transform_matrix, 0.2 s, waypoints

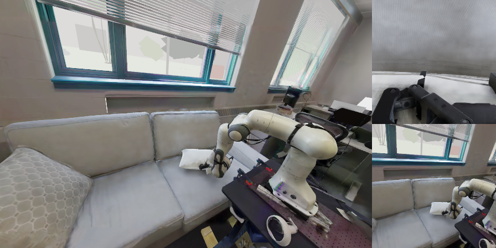R 534 37 28, 33 -14 -93, 36 93 -1, 82. Camera -95 816 944, 72 -54 -43, -53 -83 14
matrix: -0.872 0.357 0.334 0.534 0.329 0.934 -0.140 0.037 -0.362 -0.013 -0.932 0.028; gripper: 0.082

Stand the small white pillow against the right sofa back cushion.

matrix: -0.884 0.149 0.443 0.577 0.130 0.989 -0.072 0.002 -0.449 -0.006 -0.894 0.026
